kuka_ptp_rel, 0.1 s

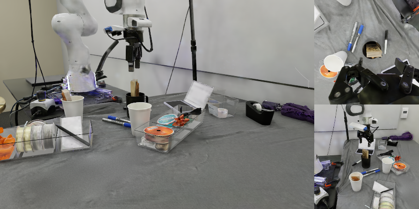R joints 22 -11 -11 -151 -3 139 -29, 404 84 210, -3 -1 -100, -65 76 1, 84. Camera 1236 -448 353, -75 59 -29, 62 79 0

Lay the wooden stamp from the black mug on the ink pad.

PTP_REL {A1 -0.09, A2 0.17, A3 -0.16, A4 -0.25, A5 -0.10, A6 0.46, A7 -0.44}
GRIP(83.5)
